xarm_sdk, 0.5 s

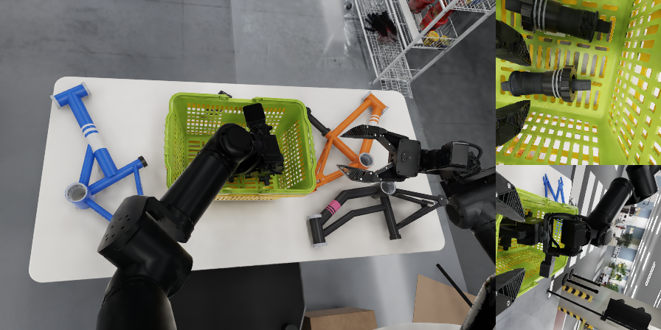R 401 -138 294, 23 94 -23, 94 -16 29, 67. L 428 -22 54, 8 -24 -97, 14 -96 25, 48. Camera 150 212 894, 33 -21 -92, -7 -98 20
right.set_servo_cartesian([401.5, -138.0, 294.2, 129.1, -68.2, 129.2])
right.set_gripper_position(611)
left.set_servo_cartesian([428.0, -22.1, 54.1, 165.4, -2.3, 8.7])
left.set_gripper_position(438)

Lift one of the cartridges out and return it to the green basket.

right.set_servo_cartesian([401.5, -138.2, 294.3, 129.0, -68.2, 129.3])
right.set_gripper_position(604)
left.set_servo_cartesian([429.2, -24.6, 48.9, 165.8, -2.3, 8.7])
left.set_gripper_position(379)
